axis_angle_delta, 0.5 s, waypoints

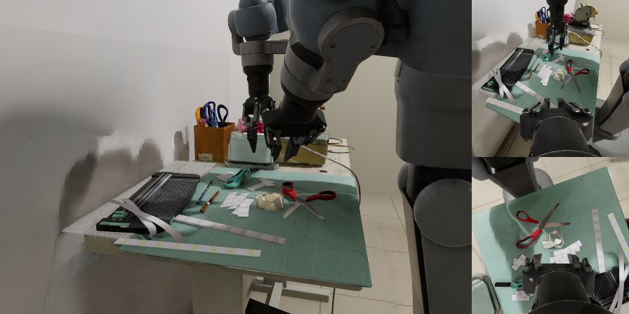R 416 61 146, -7 2 -100, 34 94 0, 64. L 335 314 184, 26 -65 -72, -93 -38 0, 18. Camera 257 906 334, 25 -94 -24, -97 -26 0

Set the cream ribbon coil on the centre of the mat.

done
